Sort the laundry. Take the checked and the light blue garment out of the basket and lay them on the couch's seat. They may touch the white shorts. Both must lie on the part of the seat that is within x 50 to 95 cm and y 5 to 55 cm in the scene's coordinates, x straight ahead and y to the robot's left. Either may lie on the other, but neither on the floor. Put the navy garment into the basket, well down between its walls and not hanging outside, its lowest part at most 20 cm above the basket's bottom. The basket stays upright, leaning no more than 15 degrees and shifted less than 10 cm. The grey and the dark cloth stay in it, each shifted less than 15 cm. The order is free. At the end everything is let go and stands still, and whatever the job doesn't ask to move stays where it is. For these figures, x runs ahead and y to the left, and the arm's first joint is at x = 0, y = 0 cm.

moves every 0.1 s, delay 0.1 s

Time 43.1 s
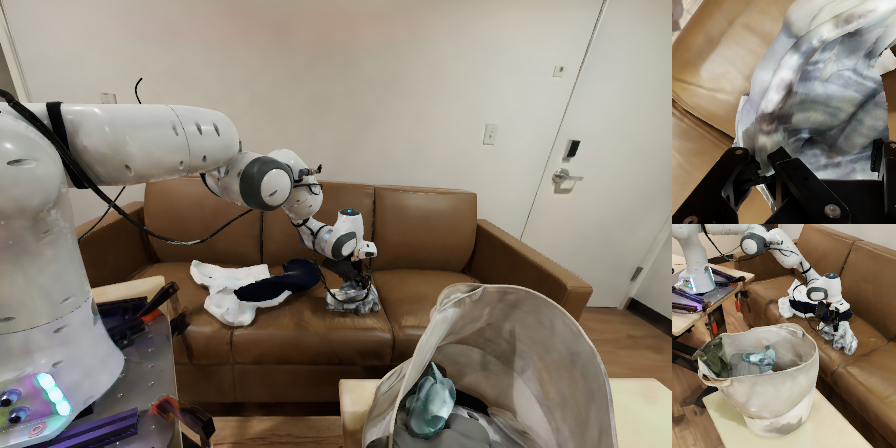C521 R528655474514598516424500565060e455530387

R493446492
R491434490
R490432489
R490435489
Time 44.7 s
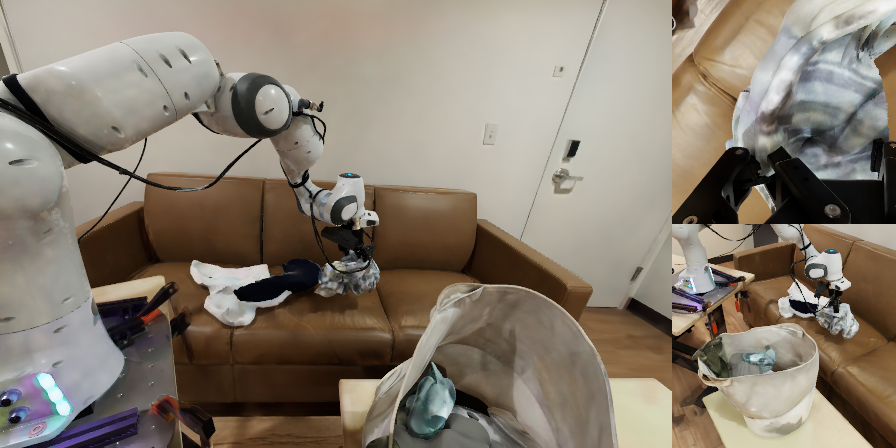C521 R525625471514598516425500566060e454498386

hold
hold
hold
hold
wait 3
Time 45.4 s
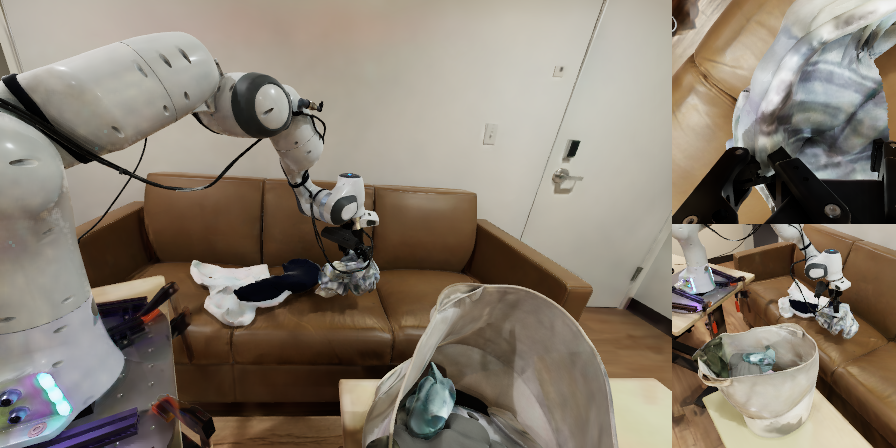C521 R525626471514598516424500565060e454498386

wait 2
R502505502
R502510502
R503524503
R504537505
R506551506
R508559508
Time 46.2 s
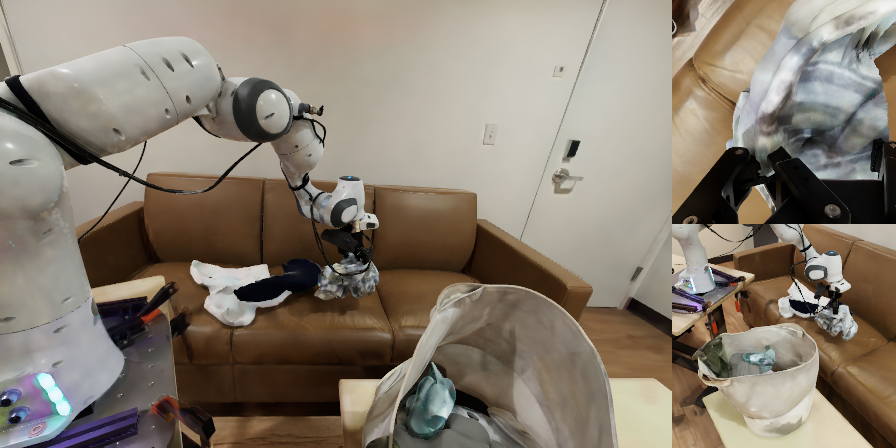C521 R525630471513598515424500565060e454501387

R509561510
R510559511
R510547511
R510536510
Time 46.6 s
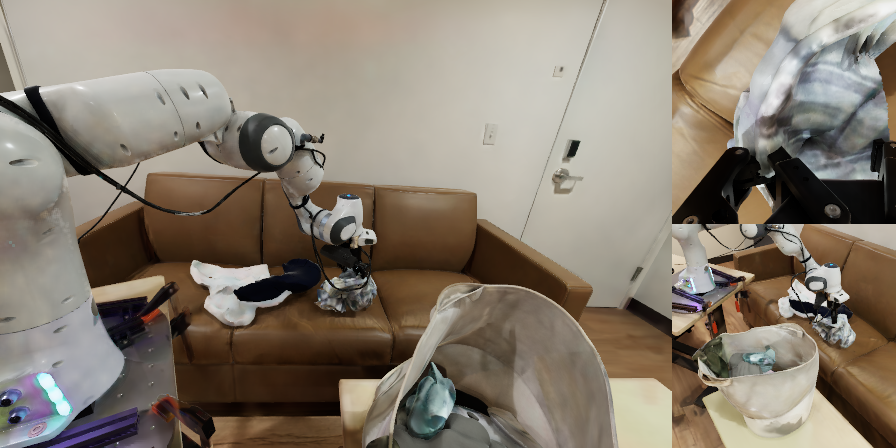C521 R525646471513598514424501565060e455516388

R509523509502501500527
R508514507502501500527
R506510505502501500524
R504509502502501500515
